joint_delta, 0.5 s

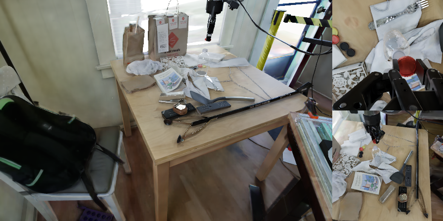R joints -40 38 -8 -78 8 116 -55, 522 507 261, -2 2 -100, -100 -8 2, 31. Camera -466 484 571, 75 18 -63, 25 -97 2

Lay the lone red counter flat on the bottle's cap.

R512524495534490491527469
